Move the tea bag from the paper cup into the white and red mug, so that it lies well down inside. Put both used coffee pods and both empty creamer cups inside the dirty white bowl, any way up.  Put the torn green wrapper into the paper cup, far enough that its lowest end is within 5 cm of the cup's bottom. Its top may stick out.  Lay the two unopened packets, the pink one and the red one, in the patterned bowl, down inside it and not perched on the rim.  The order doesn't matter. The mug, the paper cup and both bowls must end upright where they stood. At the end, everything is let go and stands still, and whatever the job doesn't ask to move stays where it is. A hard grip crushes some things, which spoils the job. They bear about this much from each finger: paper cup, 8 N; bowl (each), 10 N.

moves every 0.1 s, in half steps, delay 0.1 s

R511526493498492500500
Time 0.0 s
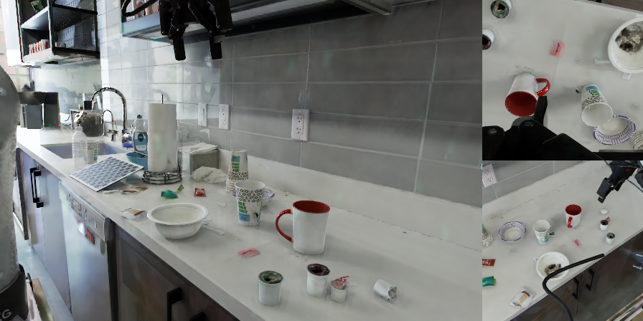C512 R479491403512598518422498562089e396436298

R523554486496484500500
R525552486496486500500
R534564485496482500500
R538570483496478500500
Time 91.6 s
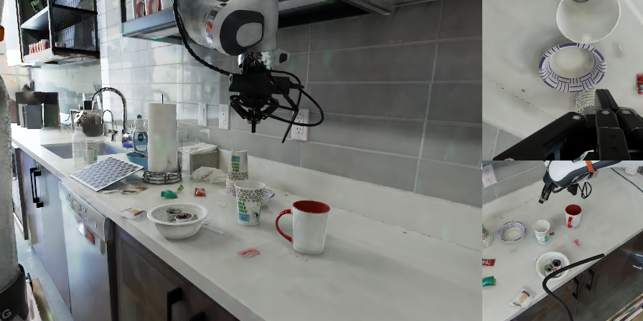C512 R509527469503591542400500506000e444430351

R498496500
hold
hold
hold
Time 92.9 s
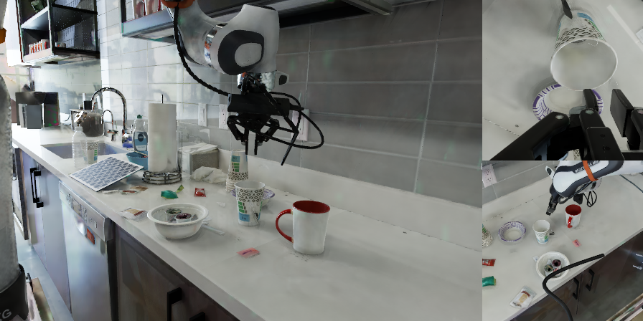C512 R507543461500594535400498505021e446431352

R507576467500496496509
R507562472
R508556479502498496507
R507550485504498496507
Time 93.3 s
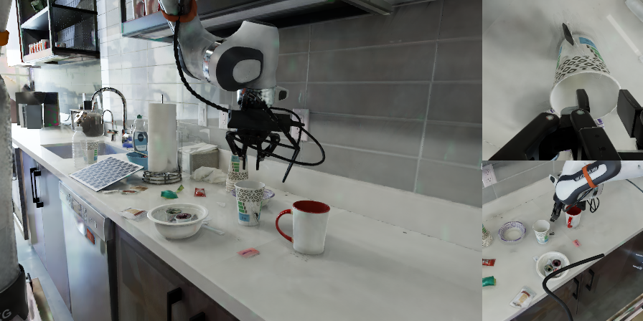C512 R507552456500595533400499504032e448432353

R507546489504498496506
R507544491
R507538491
R507534495
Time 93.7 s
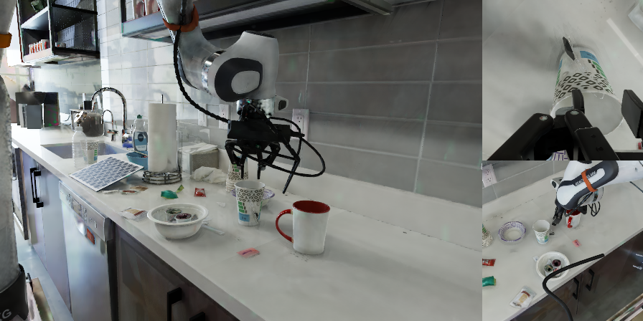C512 R507557455500595532400499503038e449433355

R507530495504498496500
R506530497
R508530499
R508528499
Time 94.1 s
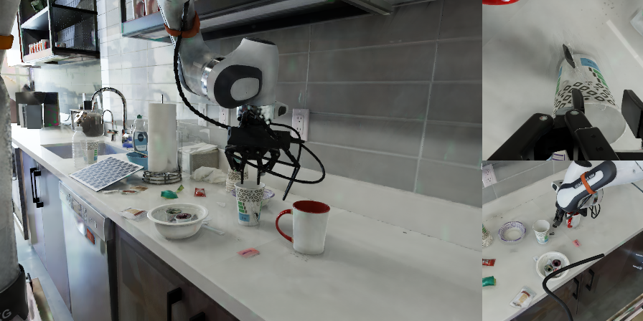C512 R507560454500595532400499503038e451434356

R508522499
R506516499
R506510499
R506508499
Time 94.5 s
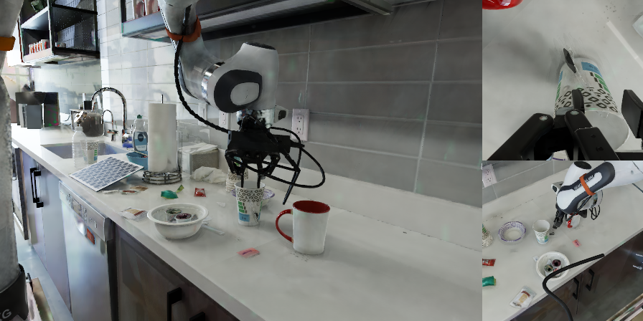C512 R507562454500595532400499503038e451435357

R506508501
R506508499
R504508498
R502508498
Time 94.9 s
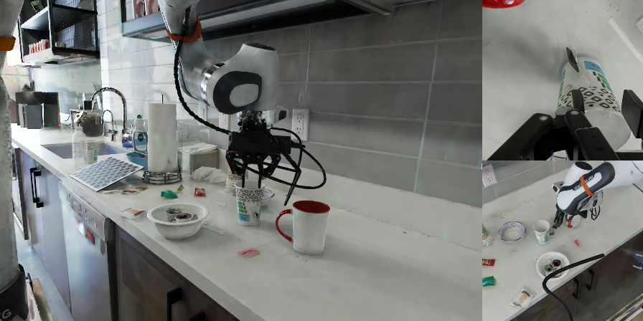C512 R508562454501594533400500502038e452435357

R500504500
hold
hold
hold
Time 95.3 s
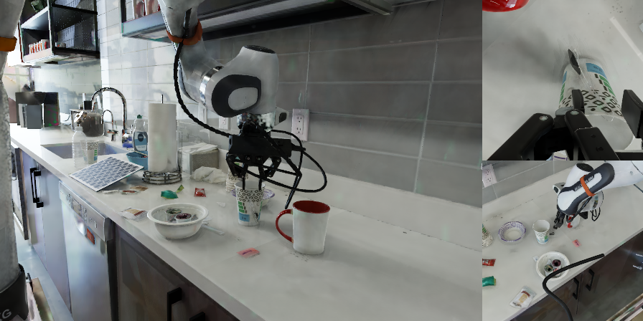C512 R508563454501594534400500502038e452435357

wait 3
R501516508
R503530514
R505536516
R504540520
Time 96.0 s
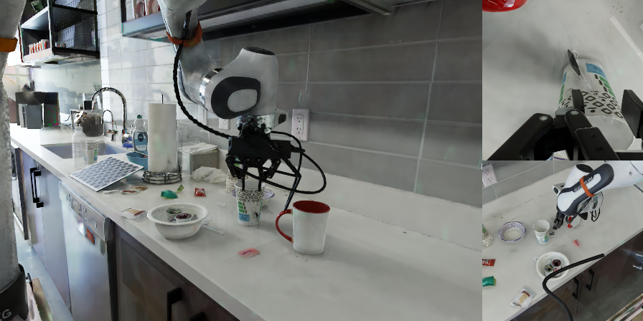C512 R508565454501594534400500502038e453436358

R506536523
R506530525
R506526525
R506518523
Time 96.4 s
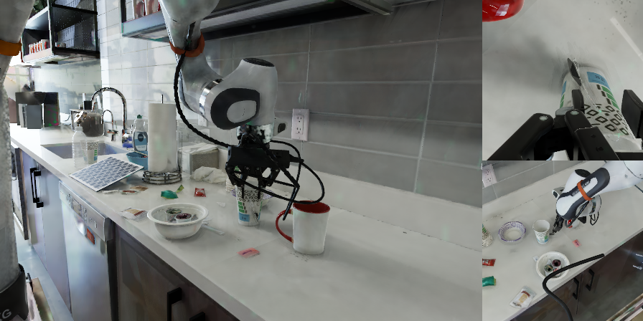C512 R508570455501594534400500503038e456438360

R506516521
R504516520
R504518522
R504518522
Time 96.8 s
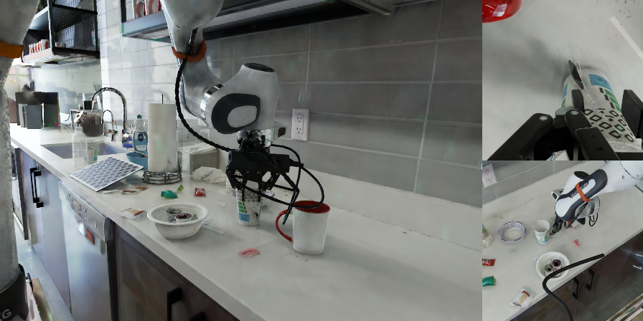C512 R508572456501594534400500503038e457439362

R504514520
R504510518
R505506514
R505504514
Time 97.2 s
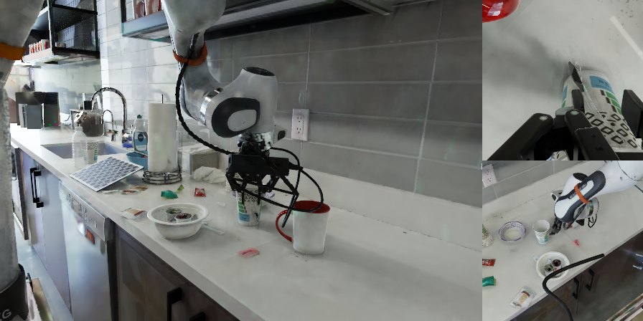C512 R508574457501594534400500503038e458440363

R505502512
R503502506
R504502500
R504502496
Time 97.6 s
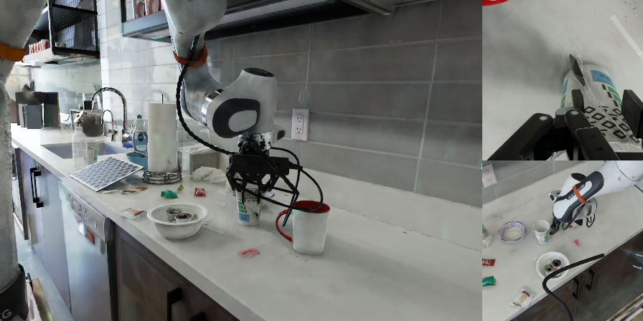C512 R509574459501594534400500502038e459441364

R502500496
hold
hold
hold
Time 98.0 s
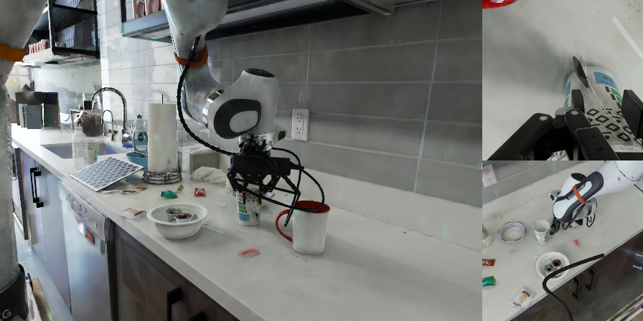C512 R509574459501594534400501502038e459441364

hold
hold
hold
R498498498500500502462
R498498498500500502462
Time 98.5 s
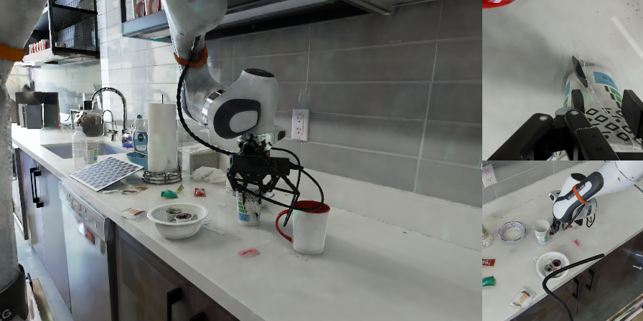C512 R509574459501594534400500502036e459441364

R498498498500500502464
R498498498500500502475
R498498498500500502485
hold
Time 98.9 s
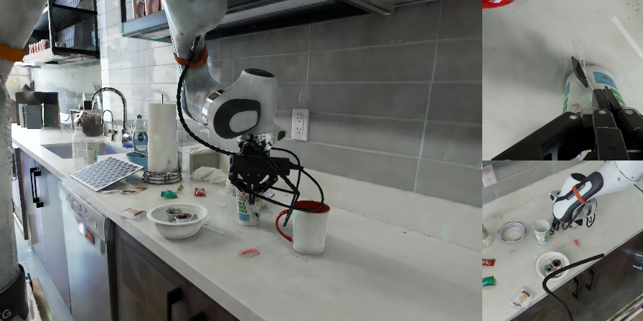C512 R509574459501594534400500502001e459441364

hold
hold
hold
hold
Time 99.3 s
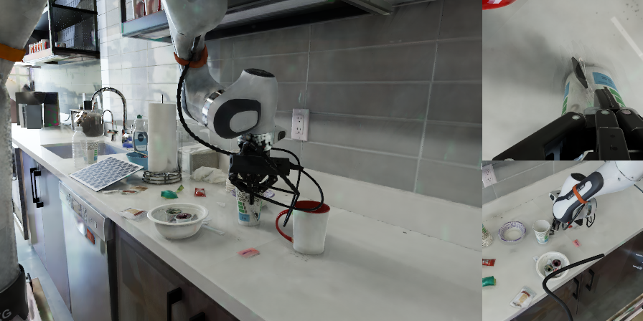C512 R509574459501594534400500502001e459441364

hold
hold
hold
hold
hold
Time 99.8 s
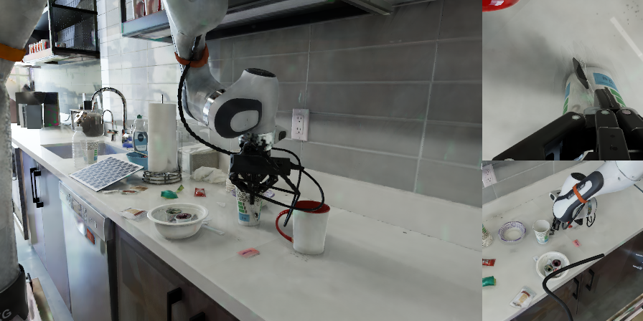C512 R509574459500594534400500502001e459441364

hold
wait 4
R499488486
R500476474
R501444472
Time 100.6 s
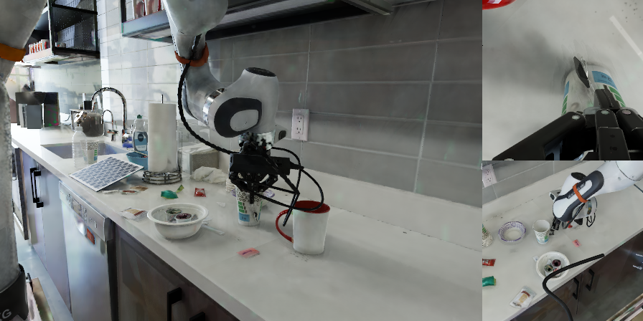C512 R509573458500594534400499503001e458440362

R499416472
R494398501
R489392529502500496499
R489394553504502496499
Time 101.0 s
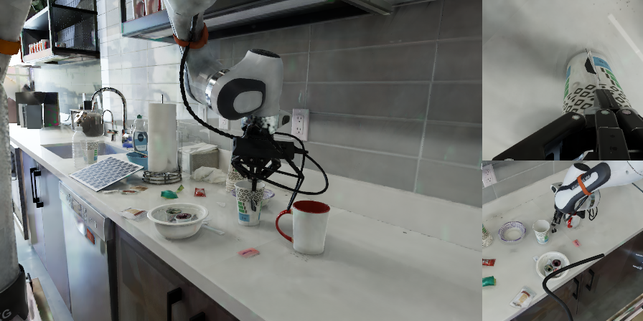C512 R510560458500594535400499502001e453436358

R492398570506504497499
R494396564506506499499
R499392554506506499499
R503394532504506498499
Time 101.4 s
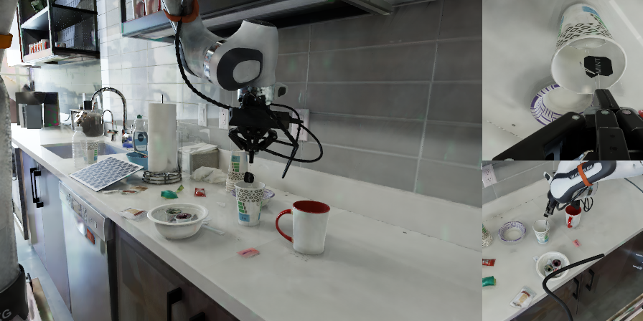C512 R508543467501592539400499503001e448432354

R504396518504506498499
R505416509
R506434503
R506464501
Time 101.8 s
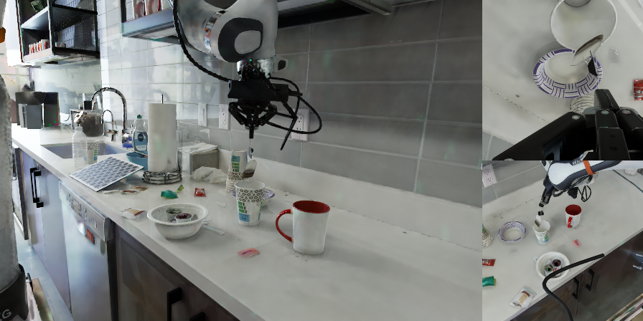C512 R507528470501591542400499504001e444430351

R510486499
R512500499
R512504499
R512506499
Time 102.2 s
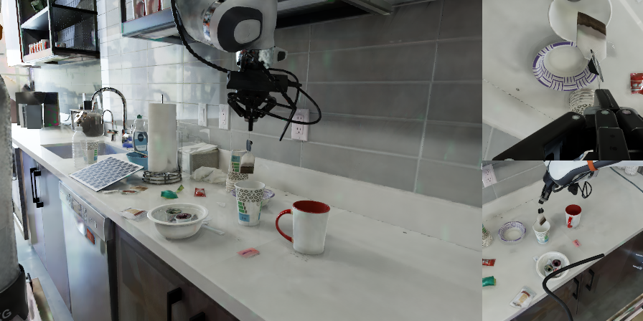C512 R507526469501591542400499505001e443430350

R512504501
R510504501
R508504505
R503504506
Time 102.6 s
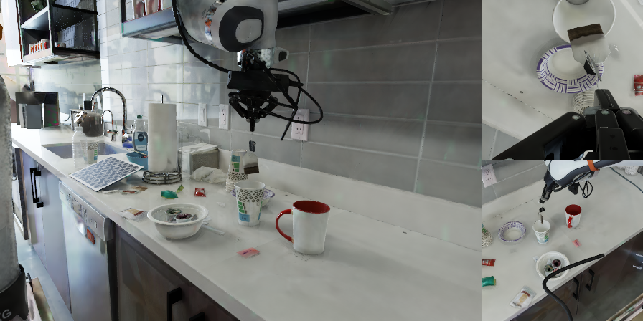C512 R508526468502591541400500506001e443430350

R501504508
R499502508
R499502506
hold
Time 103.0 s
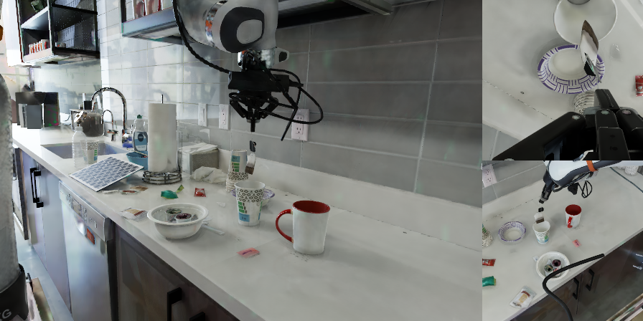C512 R508527469502591541400500506001e443430350

hold
hold
hold
hold
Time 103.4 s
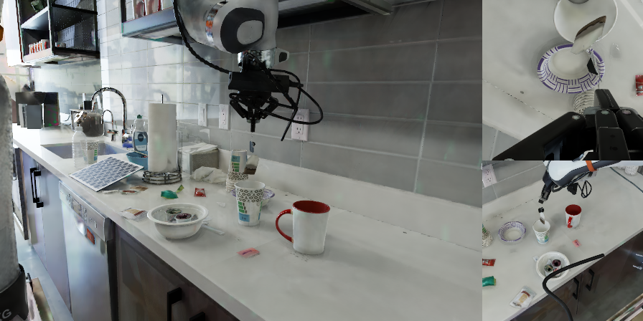C512 R508527470502591541400500506001e443430351

hold
hold
hold
hold
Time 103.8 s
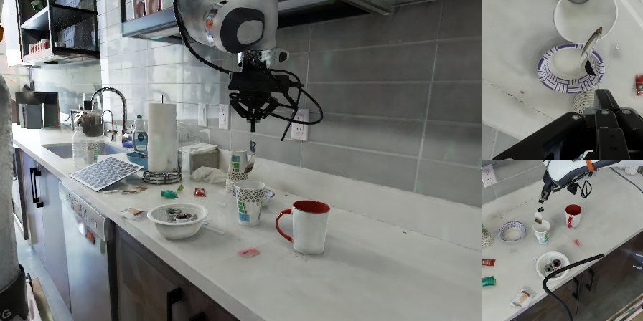C512 R508527470502591541400500506001e443430351

hold
hold
hold
hold
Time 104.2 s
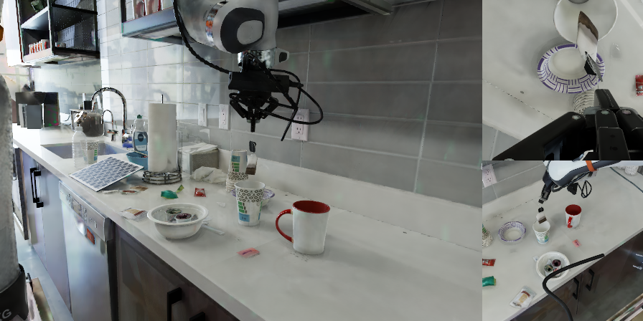C512 R508527470502591541400500506001e443430351

hold
hold
hold
hold
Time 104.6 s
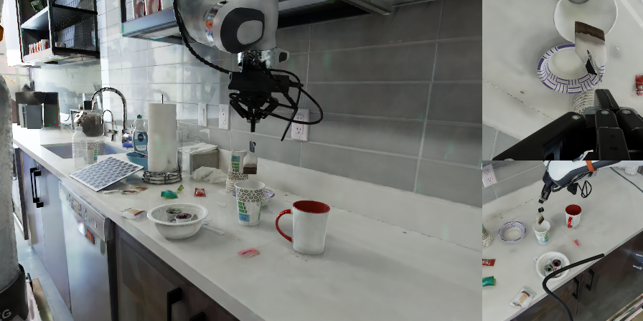C512 R508527470502591541400500506001e443430351

hold
hold
hold
hold
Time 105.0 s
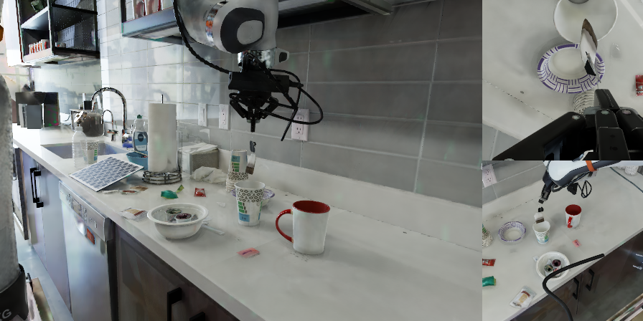C512 R508527470502591541400500506001e443430351

hold
hold
hold
hold
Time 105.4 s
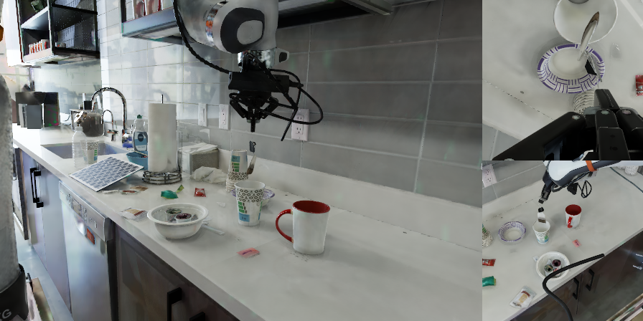C512 R508527470502591541400500506001e443430351

hold
hold
hold
hold
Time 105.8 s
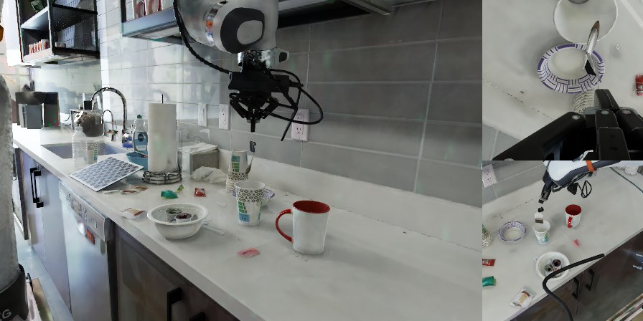C512 R508527470502591541400500506001e443430351

hold
hold
hold
R505500492
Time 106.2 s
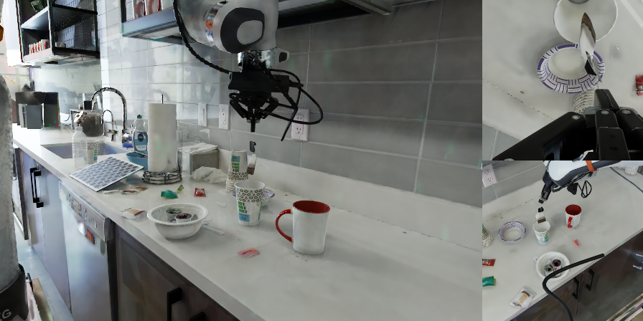C512 R509527470502591541400500506001e444430350

R509500487
R523500472
R536500457
R550502438
R557502425
R544502434
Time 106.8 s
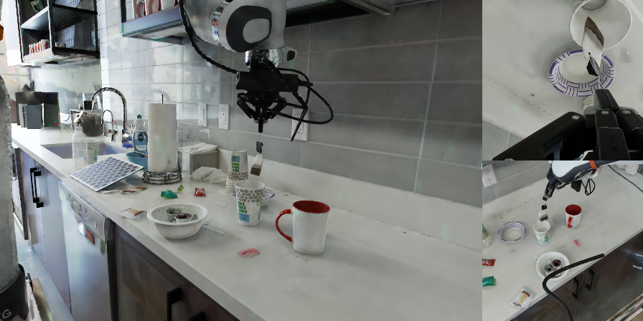C512 R516527463504591541400501507001e444430349

R542500432
R542500432
R547500426
R534500441
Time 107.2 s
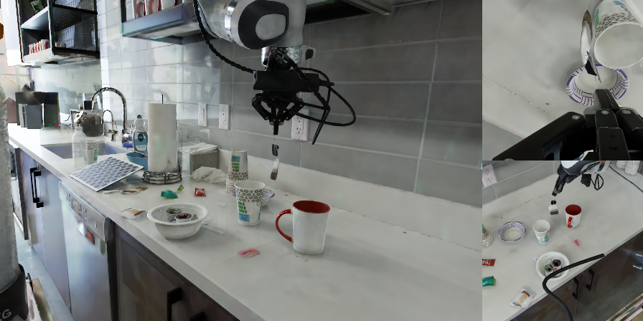C512 R525526454504591541400501507001e444429347

R536502441
R538502439
R546502432
R553500425
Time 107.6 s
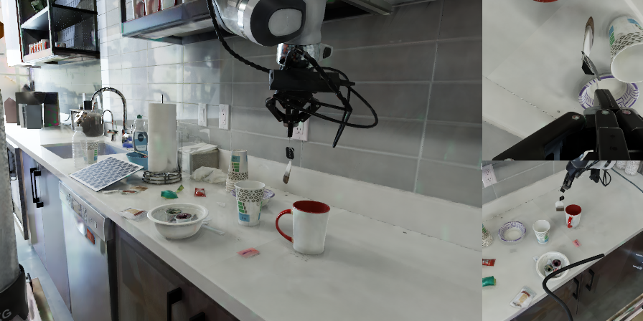C512 R532527445504591540400501507001e445429345

R555500423
R539498443
R532498455504498504499
R527500464504496504499
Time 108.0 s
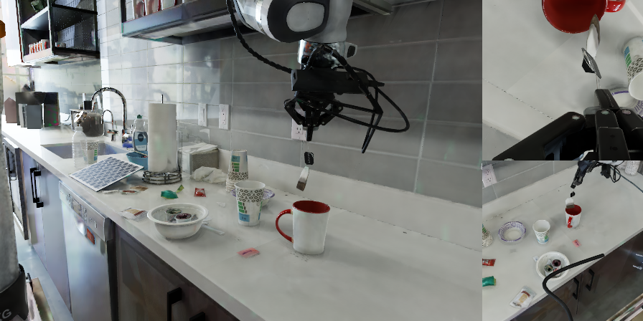C512 R540527435504592540400501508001e446429343

R522514474504496502499
R518528482504496502499
R511558493504498504499
R504586498
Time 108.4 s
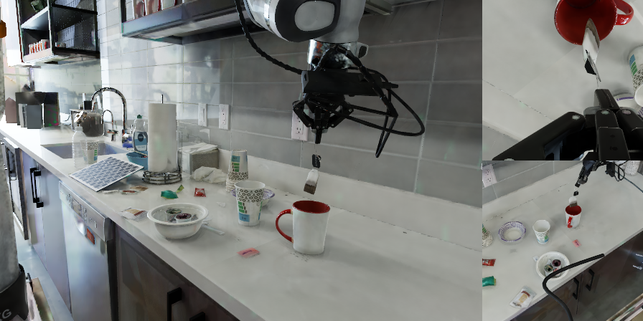C512 R543529430503592540400501507001e448429343

R506576503
R510584503
R509588507
R507574507
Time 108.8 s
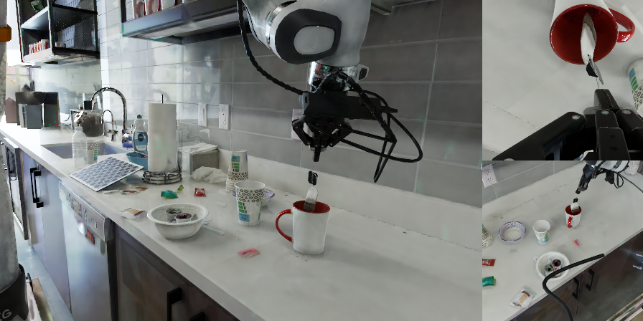C512 R543540430502592540400499507001e452431345

R505576509
R505570509
R505564509
R505558507
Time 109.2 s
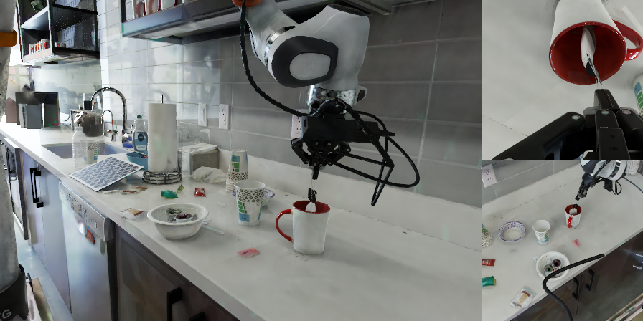C512 R543550430501592540400499506001e456433348

R507550507
R507542507
R507536507
R506532505
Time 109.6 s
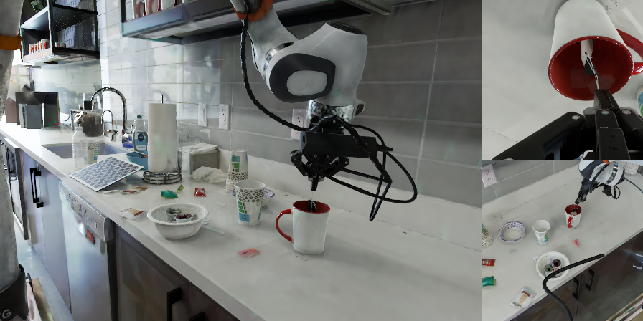C512 R543556430501592540400499506001e458435350

R506530505
R506528505
R506526505
R506524503
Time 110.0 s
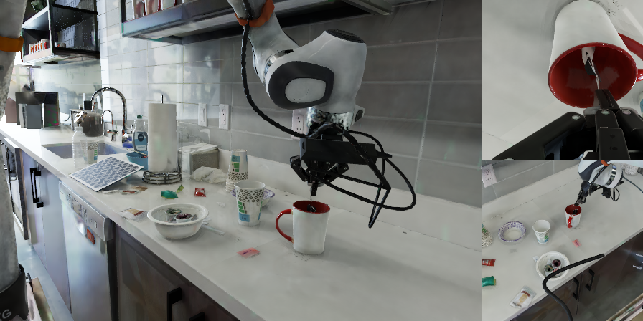C512 R543559430501592540400499506001e459436350

R506520503504500496539
R506516503504500496539
R506514503504500498537
R506512503502500498527
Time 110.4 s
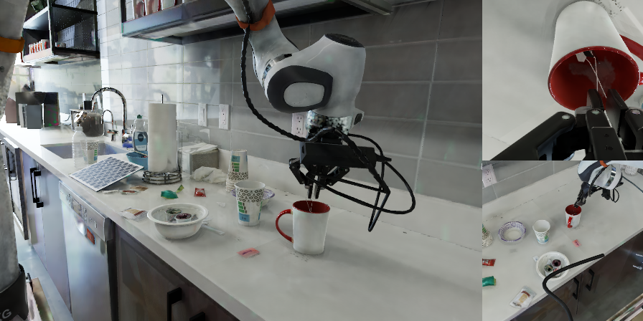C512 R543560430502591540400499506022e460436351

R506512501502500498517
R506510501502502498507
R504508500
R502504500
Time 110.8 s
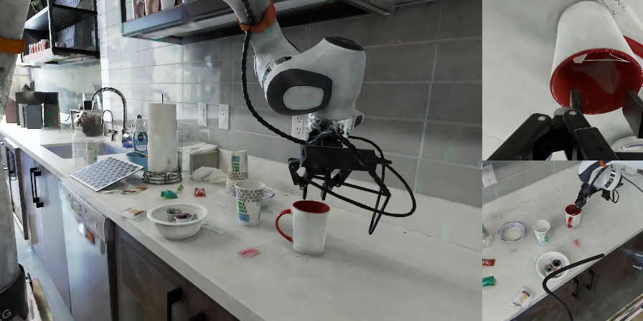C512 R543561430502591541400500506040e461437351

hold
hold
hold
hold
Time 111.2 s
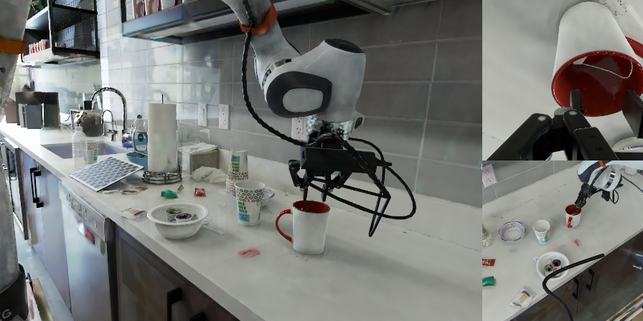C512 R544561430503591541400500506040e461437351

hold
hold
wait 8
R496468500496494500500
R492438499494488497500
